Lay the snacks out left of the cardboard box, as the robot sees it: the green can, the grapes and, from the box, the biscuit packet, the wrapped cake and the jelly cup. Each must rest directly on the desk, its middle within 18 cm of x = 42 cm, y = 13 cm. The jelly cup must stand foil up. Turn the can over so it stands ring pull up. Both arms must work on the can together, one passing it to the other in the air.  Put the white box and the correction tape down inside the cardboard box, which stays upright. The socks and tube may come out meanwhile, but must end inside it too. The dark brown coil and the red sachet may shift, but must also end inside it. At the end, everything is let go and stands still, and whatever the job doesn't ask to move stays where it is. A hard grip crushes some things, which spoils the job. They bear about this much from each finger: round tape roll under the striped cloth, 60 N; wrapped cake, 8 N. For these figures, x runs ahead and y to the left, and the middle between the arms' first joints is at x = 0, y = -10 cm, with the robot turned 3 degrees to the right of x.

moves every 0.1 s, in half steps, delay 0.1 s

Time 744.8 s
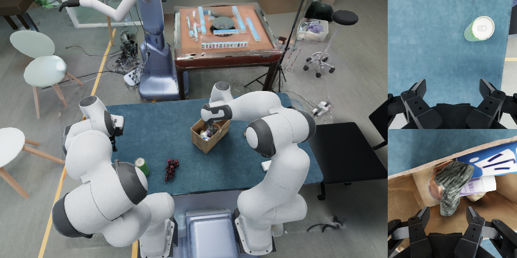C556 R520766435490599509414496449060e563640337 L392736382500600500509500400085e441629282

R481584521499506502500
R482554519
R486532522
R487520523
R487516523
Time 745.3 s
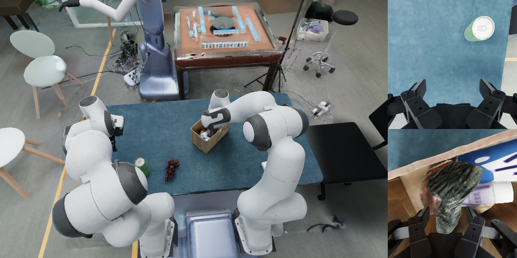C556 R519775435489599508414495449060e563644344 L392736382500600500509500400085e441629282

R487516523500506500460
R488516521500506500460
R489518519500504500460
R491516513500502500460
R496512509500502500470
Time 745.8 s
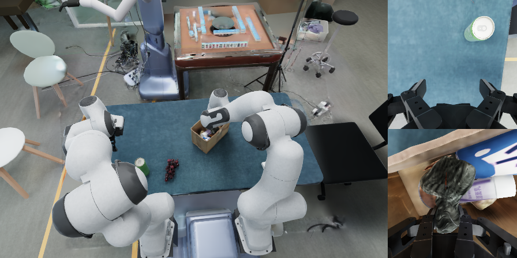C556 R518776437490599509413496451028e562645345 L392736382500600500509500400085e441629282

R498508503500502500472
R500504500500500500473
R499504497500500500473
R499504497500500500473
R499504497
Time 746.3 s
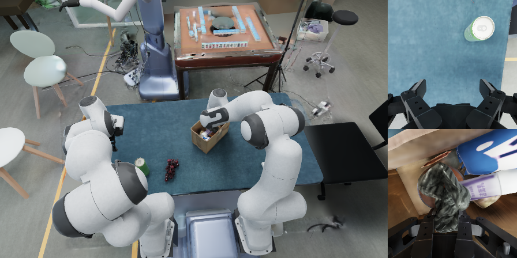C556 R518777438490599509413496451027e561646346 L392736382500600500509500400085e441629282

R501502496
R501502496
R501502496
R501502496
R501502496
R501502496
R501502496
R502502497
R502502497
R502502497
R502502497
R502502497
R502502497
R502502497
R502502497
R504474493
R507448490
R508392491
R509338489
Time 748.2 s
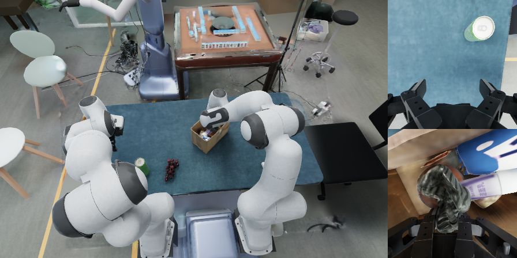C556 R518776438490599509413496451027e561644343 L392736382500600500509500400085e441629282

R507286490
R503252492
R505246489
R507256483499494504490
R528304461498494503490
